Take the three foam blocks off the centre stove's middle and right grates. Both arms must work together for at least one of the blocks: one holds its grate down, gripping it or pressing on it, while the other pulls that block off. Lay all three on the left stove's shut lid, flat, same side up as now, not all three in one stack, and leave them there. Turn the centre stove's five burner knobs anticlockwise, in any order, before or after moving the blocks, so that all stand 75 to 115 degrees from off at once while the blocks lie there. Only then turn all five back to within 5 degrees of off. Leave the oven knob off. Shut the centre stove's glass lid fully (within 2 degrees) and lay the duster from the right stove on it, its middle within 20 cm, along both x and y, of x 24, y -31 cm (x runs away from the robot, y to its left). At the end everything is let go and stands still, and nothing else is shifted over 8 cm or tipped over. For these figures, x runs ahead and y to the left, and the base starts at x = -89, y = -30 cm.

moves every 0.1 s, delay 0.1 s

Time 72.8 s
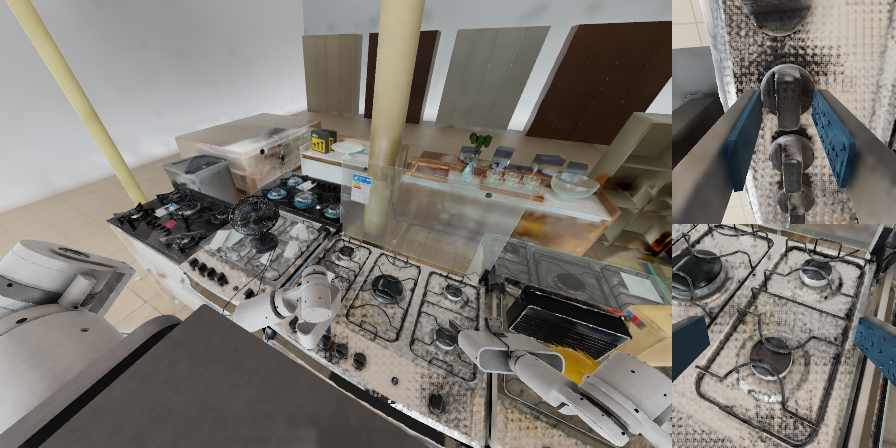C537 R593653334506564577600500492094e638611227 L489683339502600506556494582030e430633317 E528538

L489498505501515501500
L492500504500509501500
L492500504500509501500
L489500505501513501500
L492500504501508500500
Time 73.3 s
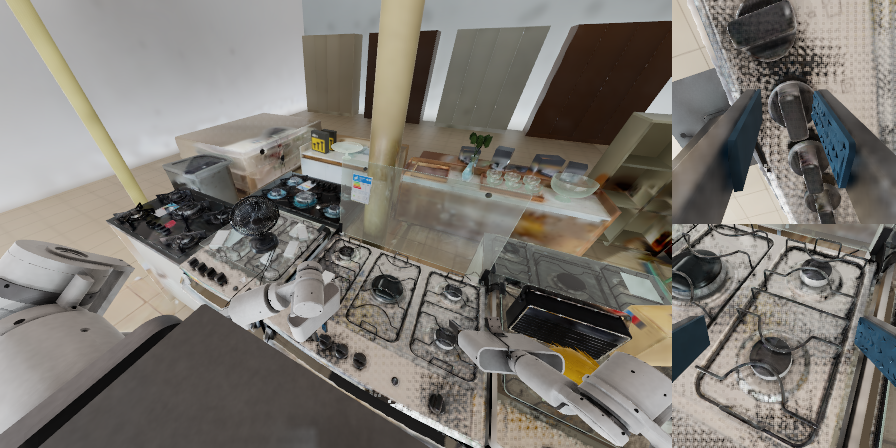C537 R593653334506564577600500492094e638611227 L485682342502600506574494567030e426632321 E528538

L492500504500509500500
L489500506500514501500
L492500505500509501500e495501500
L492500504500509501500e495501499
L490500504501513501500
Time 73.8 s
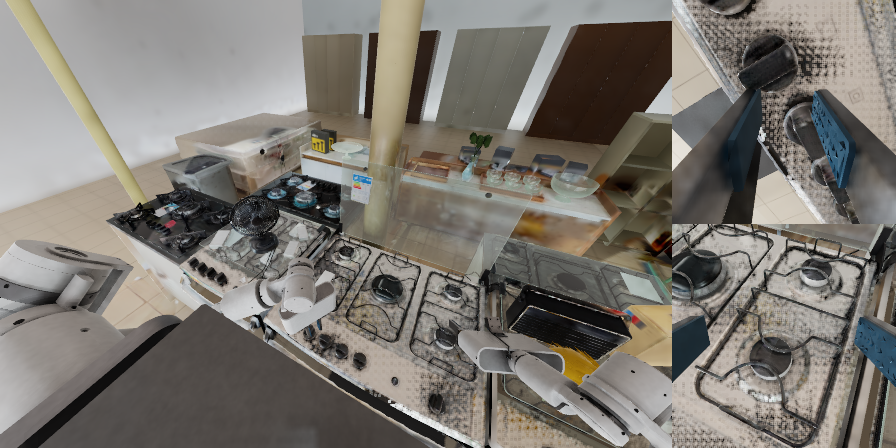C537 R593653334506564577600500492094e638611227 L481682344502600506586495551030e420631324 E528538

L492500504501508501500
L492500504500509501500
L489500505500513501500
L492500504501508500500
L497500502501526502500
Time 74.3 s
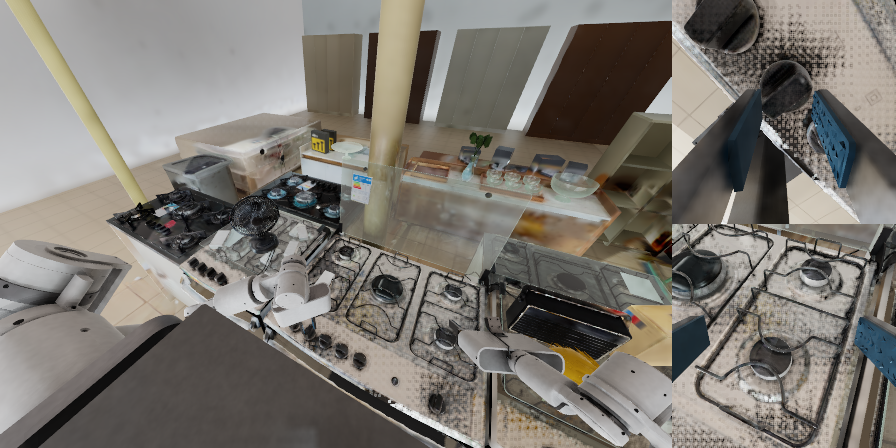C537 R593653334506564577600500492094e638611227 L476682347502600507594496534030e415630327 E528538

L500500501502548504500
L500500502502553504500e491488516
L499500500502553503500e492489514
L500505500501529502495
L500509502500505501495
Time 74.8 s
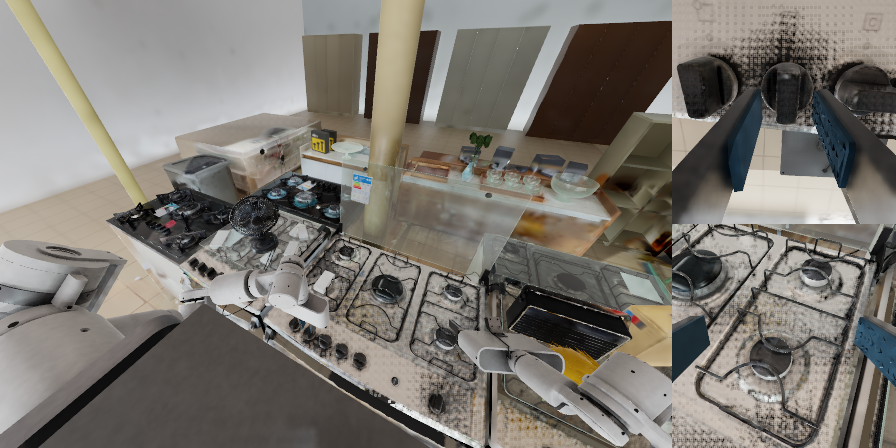C537 R593653334506564577600500492094e638611227 L476682347503600507589501454030e411625334 E528538

L501510501
L500509501
L500507500500500500486
L500505500500500500486e500505493
L500502500499478498493e505512484
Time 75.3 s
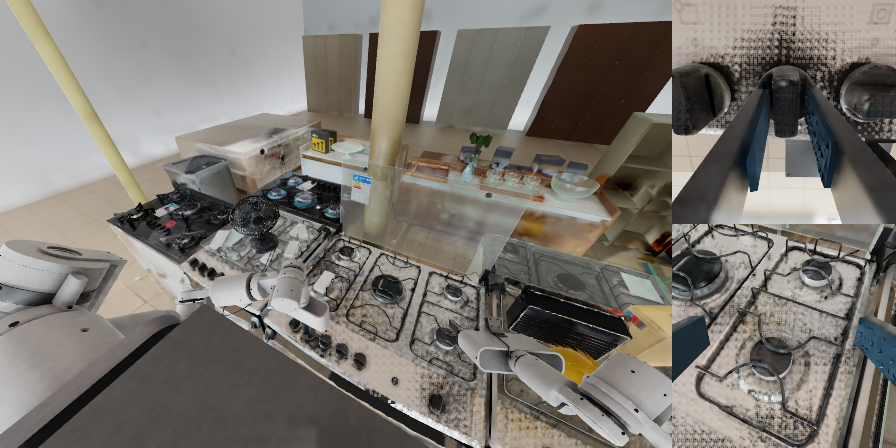C537 R593653334506564577600500492094e638611227 L476686347503600507588501452018e411626333 E528538

L500501500499455497500
L500500500498449497500
L500500499498450496500
L500500499498450496500
L500501499498449497500
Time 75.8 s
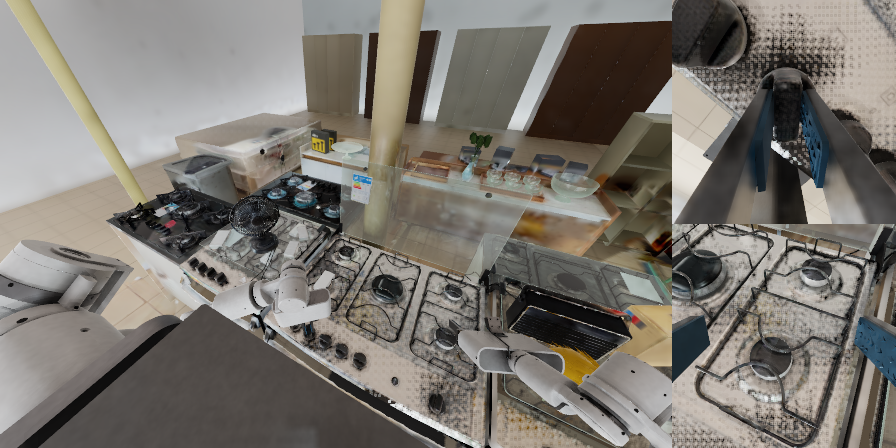C537 R593653334506564577600500492094e638611227 L476687347503600507595495532015e415632322 E528538

L501500499498449497500
L501500499498449496500
L500498499499472497515
L500497499500495499515e508502492
L500492499500504501508e507500498
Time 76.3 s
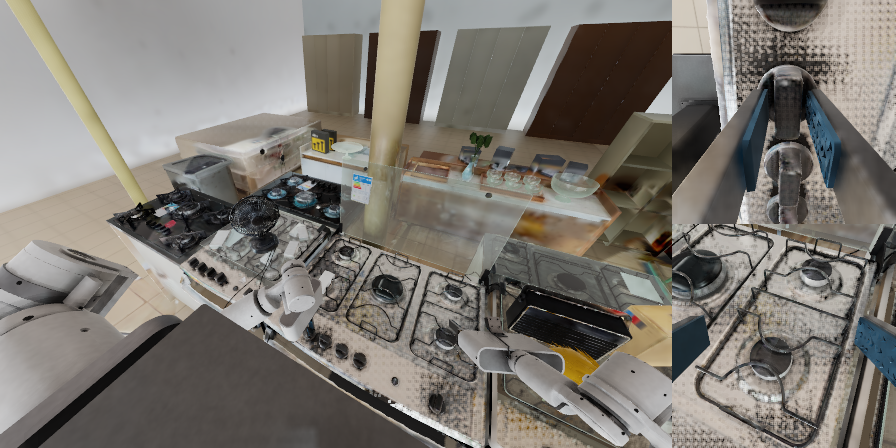C537 R593653334506564577600500492094e638611227 L476687347503600506548493587026e422637312 E528538

L500487498500507501500
L500485500500508500500
L500486500500508500500
L500490500501506501500
L499495500
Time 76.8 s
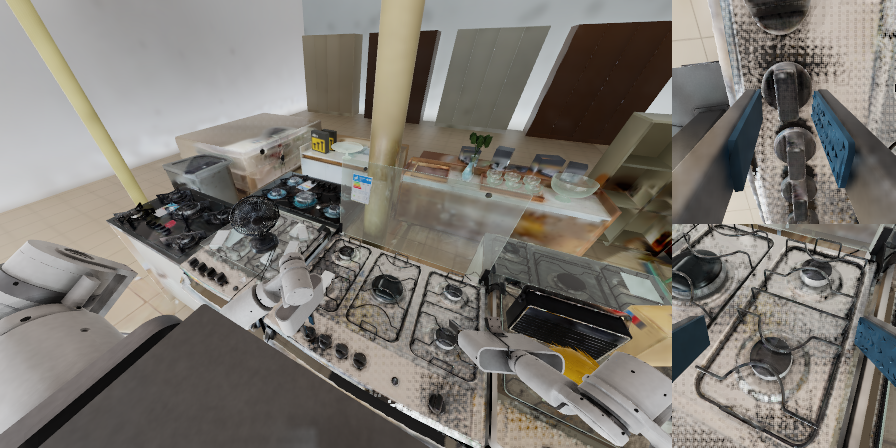C537 R593653334506564577600500492094e638611227 L476680346502600506558494581030e424636313 E528538

hold
hold
hold
L495501503500507500500
L490502506500513501500
L493501505500508501500
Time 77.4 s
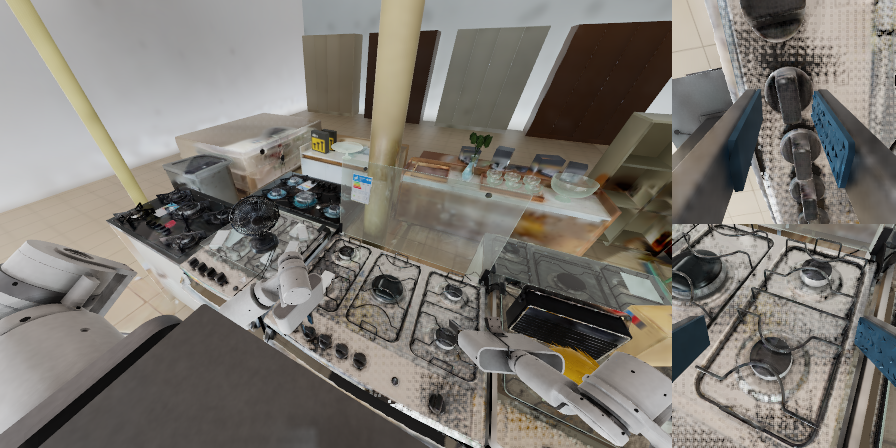C537 R593653334506564577600500492094e638611227 L474680347502600506565494576030e423636315 E528538

L493501505500509500500
L490501506500514500500
L492501504501509501500
L492501505501509501500
L490502506500513501500
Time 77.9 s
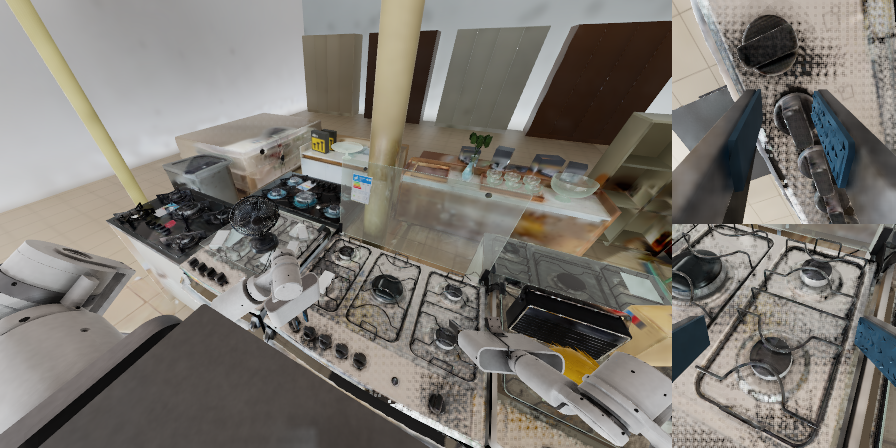C537 R593653334506564577600500492094e638611227 L470681350502600506579495561030e417635319 E528538

L492501504500508501500
L492501505500509500500
L490501507501514500500e489499502
L492501505501509501500e495500499
L493502504500508501500
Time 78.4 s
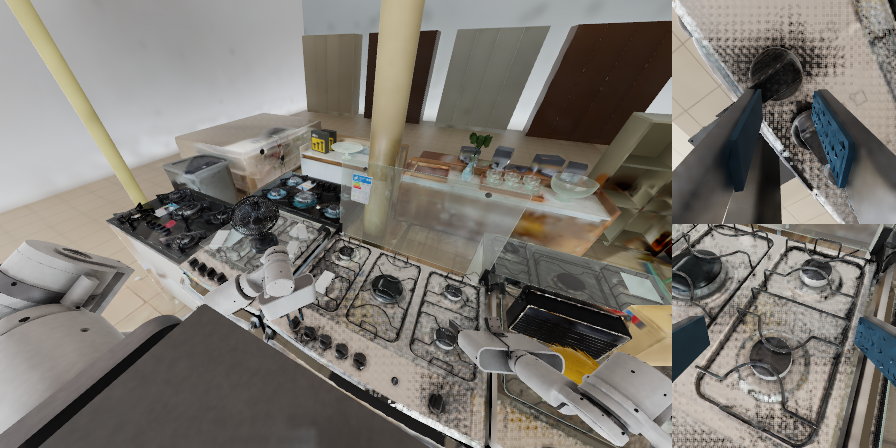C537 R593653334506564577600500492094e638611227 L465681353502600506590495543030e411633321 E528538

L490502506500513501500
L492501504500509501500
L497500501501526502500
L500500500502547503500
L499499501502553504500
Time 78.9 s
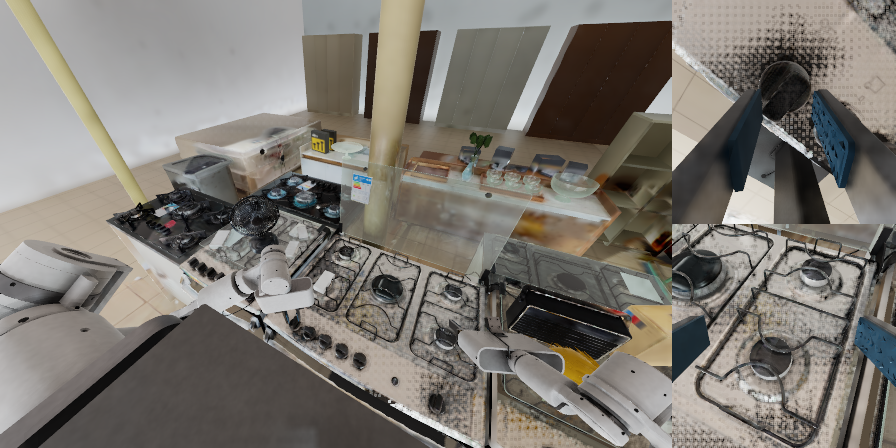C537 R593653334506564577600500492094e638611227 L463682354502600506600497506030e406631324 E528538

L499499501502553504500
L499505502501529502495e493495505
L500509502500505500495e499504494
L501510500
L500510500
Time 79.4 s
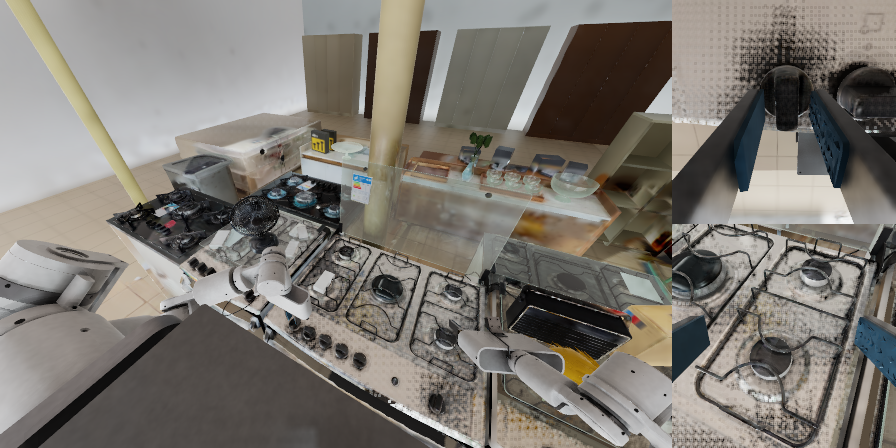C537 R593653334506564577600500492094e638611227 L463684355503600506588501452027e401627329 E528538

L500507500500500500487
L500505500500500500487
L500502500500478499493
L500500500499456497500
L501500499498450496500
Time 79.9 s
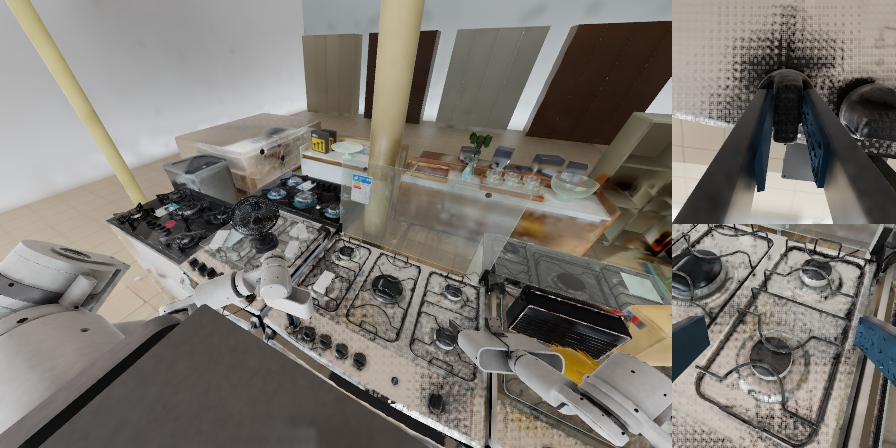C537 R593653334506564577600500492094e638611227 L463687355502600507596500473016e403630326 E528538

L501500499498449496500e522517474
L501500499498449496500e524516473
L501501499497449496500
L501500499497450496500
L501500499498450496500
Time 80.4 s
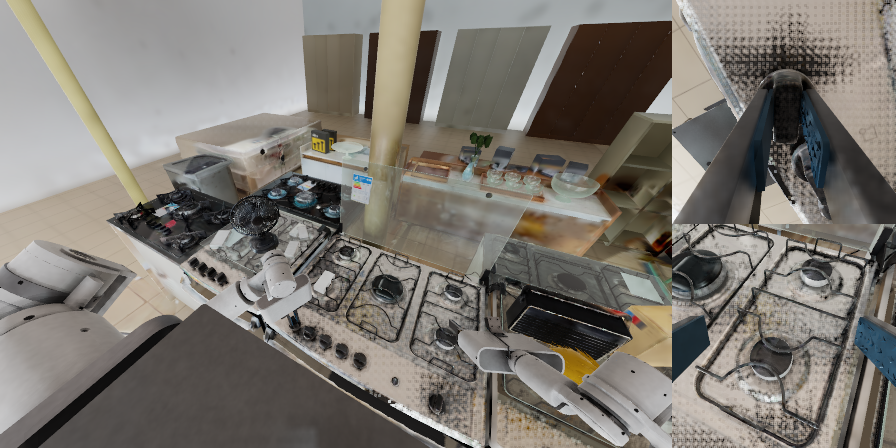C537 R593653334506564577600500492094e638611227 L462687355502600506576494565016e412637314 E528538

L501498499499472498515
L501496499500494500515
L500491499500500500508
L499488499
L500486499
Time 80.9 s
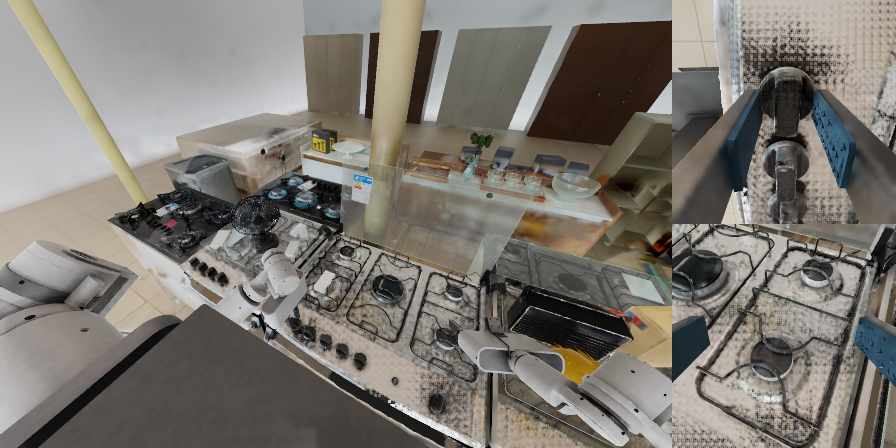C537 R593653334506564577600500492094e638611227 L462685354502600506549494587030e418638310 E528538

L500486499500501500500
L500489500
L500495500
hold
hold
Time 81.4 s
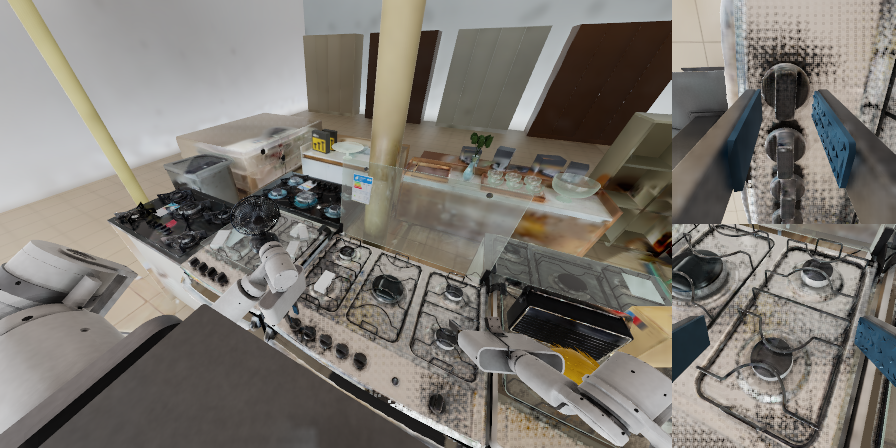C537 R593653334506564577600500492094e638611227 L462680354503600506550494586030e420638312 E528538

hold
L501506500500501500495
L501512500501501500495
L501513500
L501514500
L501510500
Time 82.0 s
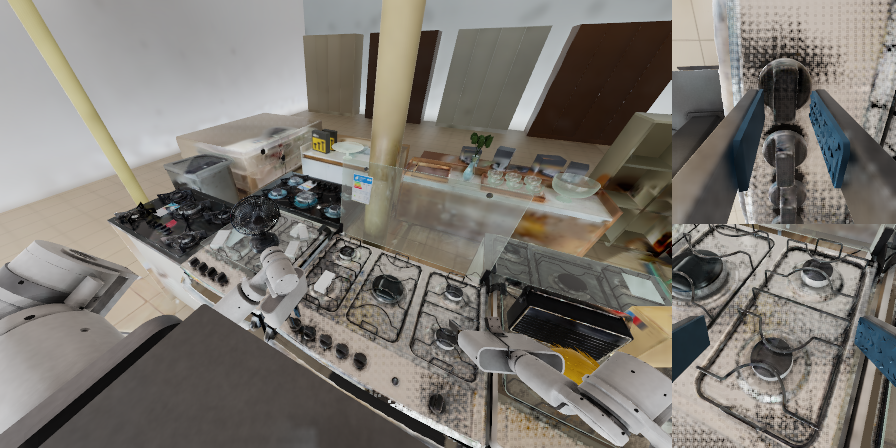C537 R593653334506564577600500492094e638611227 L464684354504600506550492586027e418638310 E528538

L500505500500500501486
L500503501500500501486
L500502501501524502493
L500501500502548503500
L499500501502553504500
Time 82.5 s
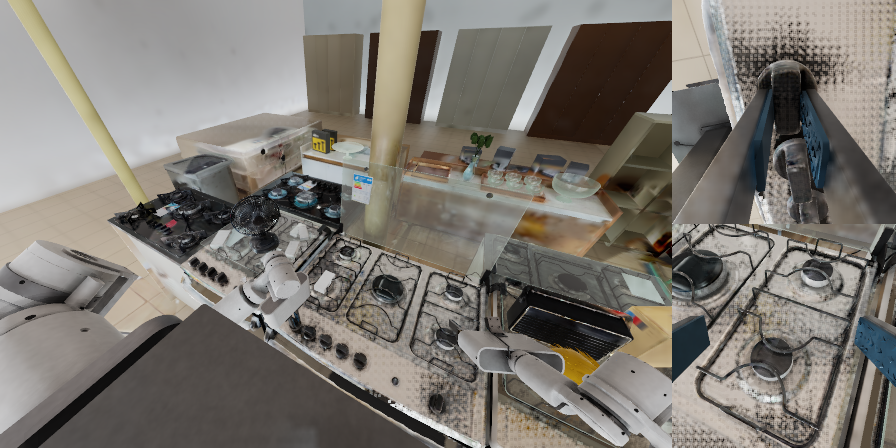C537 R593653334506564577600500492094e638611227 L463687354502600506571494570016e415638312 E528538

L499500501502553504500
L499500501502554504500
L500499501502554503500e483488519
L500499501502554503500e485488518
L500500501502553504500
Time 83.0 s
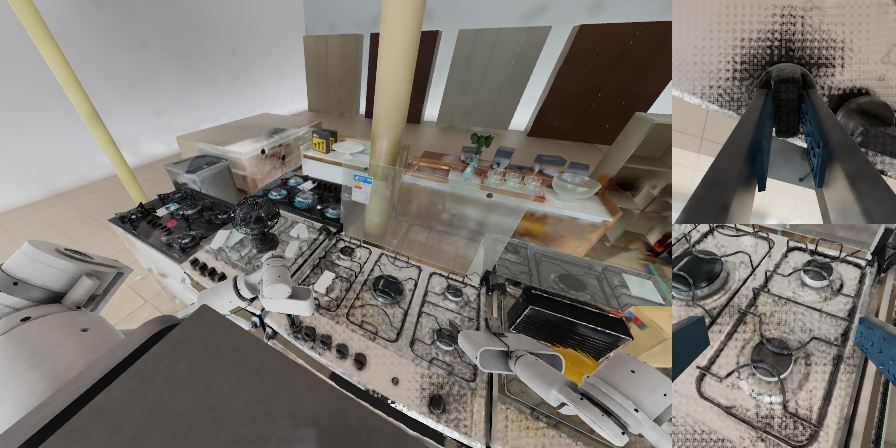C537 R593653334506564577600500492094e638611227 L463687355503600506597499474015e405632323 E528538

L500498501502529502515
L499496501501506500515
L499491500500495500507
L499487499499489500500
L500486499499488499500
